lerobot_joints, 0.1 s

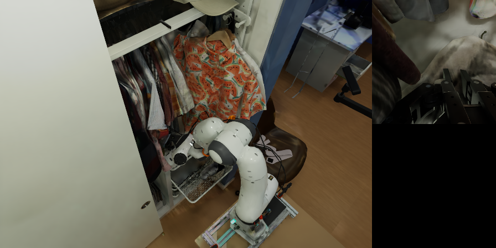R joints 9 22 -5 -132 -107 156 -26, 573 16 39, 55 -36 -76, -68 -72 -15, 18. Camera -71 483 1409, 45 -37 -81, -64 -77 0
{"j1.pos": 9.3, "j2.pos": 22.4, "j3.pos": -4.6, "j4.pos": -131.6, "j5.pos": -106.9, "j6.pos": 155.5, "j7.pos": -26.4, "grip.pos": 20}

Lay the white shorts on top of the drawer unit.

{"j1.pos": 8.3, "j2.pos": 23.6, "j3.pos": -4.8, "j4.pos": -129.5, "j5.pos": -109.1, "j6.pos": 157.5, "j7.pos": -24.8, "grip.pos": 65}
